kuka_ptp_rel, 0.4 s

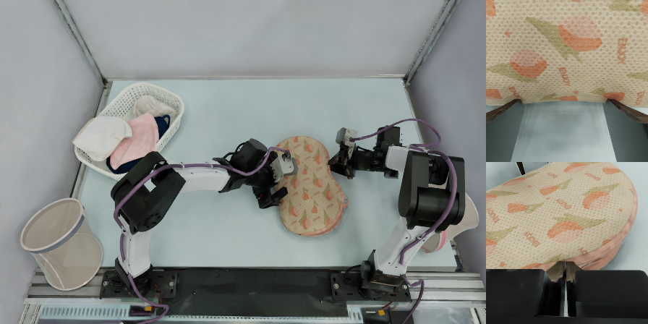R joints -10 104 52 -19 -66 -68, 346 -223 60, 29 88 -38, 95 -32 0, 0. L joints -47 112 63 3 24 23, 281 -66 31, 15 -73 -66, -98 -20 0, 87. Camera -174 1 963, 51 3 -86, 2 -100 -2

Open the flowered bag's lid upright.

R: PTP_REL {A1 0.02, A2 0.06, A3 -0.14, A4 0.19, A5 0.01, A6 0.10}
L: PTP_REL {A1 0.00, A2 0.00, A3 0.00, A4 0.00, A5 0.12, A6 0.00}
L: GRIP(87.8)
